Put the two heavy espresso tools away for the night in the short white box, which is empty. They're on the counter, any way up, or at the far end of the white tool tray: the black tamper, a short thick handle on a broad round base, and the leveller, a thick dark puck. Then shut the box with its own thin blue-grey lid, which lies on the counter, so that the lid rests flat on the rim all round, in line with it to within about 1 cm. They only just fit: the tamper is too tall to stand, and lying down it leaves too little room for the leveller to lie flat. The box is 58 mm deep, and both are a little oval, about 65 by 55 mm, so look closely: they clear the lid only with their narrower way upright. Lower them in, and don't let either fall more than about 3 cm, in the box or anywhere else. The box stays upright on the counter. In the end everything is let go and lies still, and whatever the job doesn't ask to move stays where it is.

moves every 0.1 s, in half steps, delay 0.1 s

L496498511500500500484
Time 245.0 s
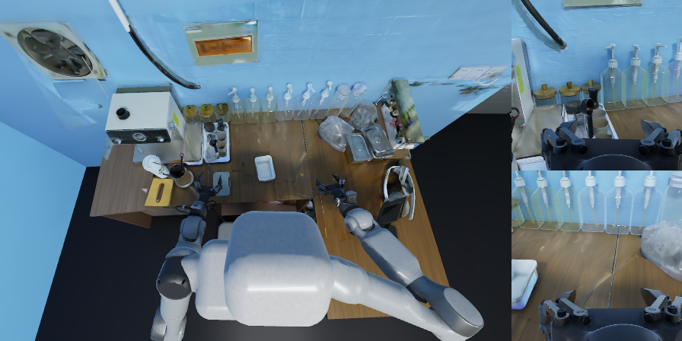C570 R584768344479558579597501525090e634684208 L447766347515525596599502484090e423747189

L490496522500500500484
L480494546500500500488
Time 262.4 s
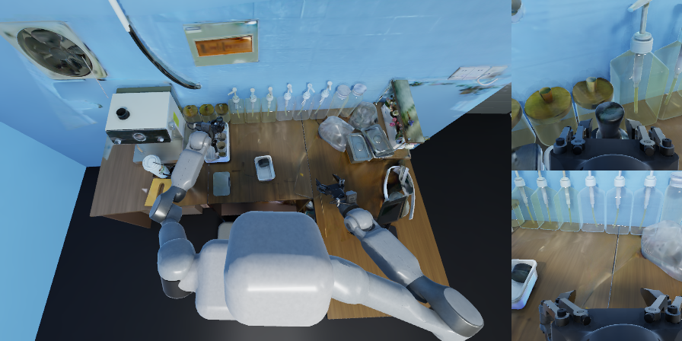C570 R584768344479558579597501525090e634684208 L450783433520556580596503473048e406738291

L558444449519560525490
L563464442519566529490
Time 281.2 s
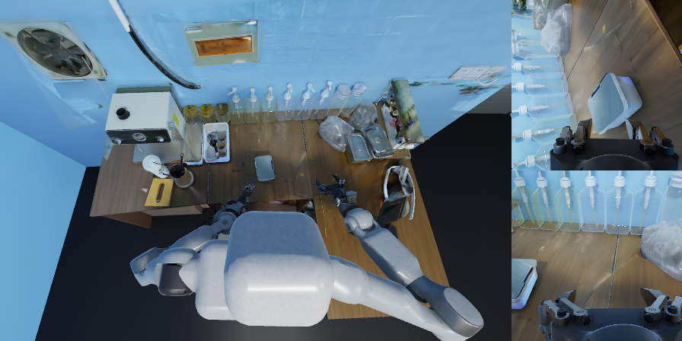C570 R584768344479558579597501525090e634684208 L498787337543553573473585454050e392748237

hold
hold
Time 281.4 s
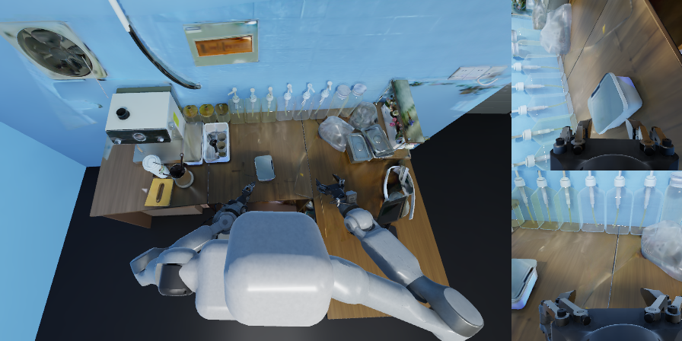C570 R584768344479558579597501525090e634684208 L498787337543553573473585454050e392748237

hold
hold
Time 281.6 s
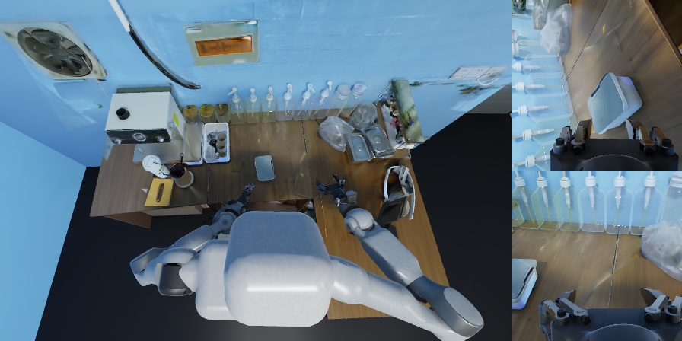C570 R584768344479558579597501525090e634684208 L498787337543553573473585454050e392748237

hold
hold
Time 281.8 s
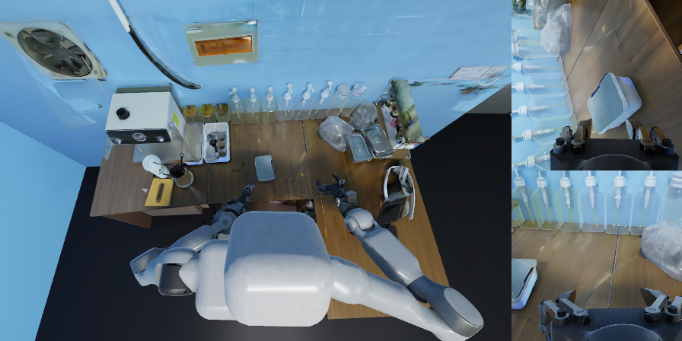C570 R584768344479558579597501525090e634684208 L498787337543553573473585454050e392748237

hold
hold
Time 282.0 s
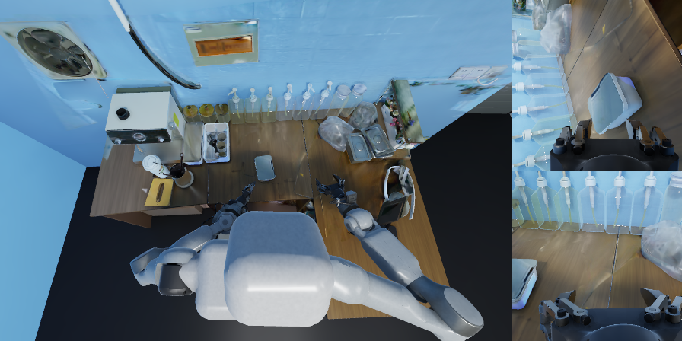C570 R584768344479558579597501525090e634684208 L498787336543553573473585454050e392748237

hold
hold
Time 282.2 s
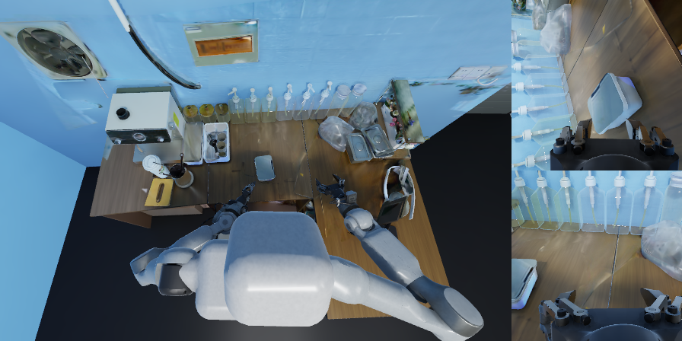C570 R584768344479558579597501525090e634684208 L498787336543553573473585454050e392748237

done
